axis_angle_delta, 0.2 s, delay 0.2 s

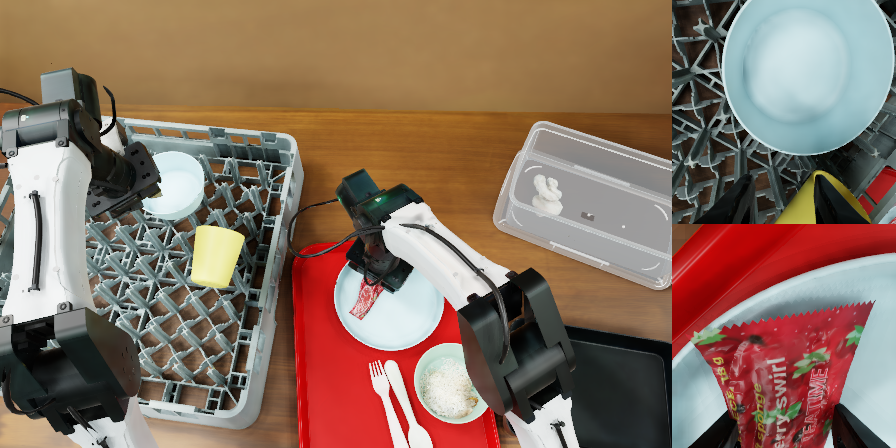R 399 -13 21, 2 0 -100, -56 -83 -1, 42. L 451 342 204, 25 -9 -96, 48 -85 20, 31. Camera 65 38 891, 45 3 -89, 2 -100 -2

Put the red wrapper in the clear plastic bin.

right position: 0.0 -0.7 5.6; rotation: -0.64 -0.76 0.12 1.0; gripper: 3.5
left position: -6.4 -12.7 1.6; rotation: -0.74 0.24 -0.63 8.1; gripper: 3.6
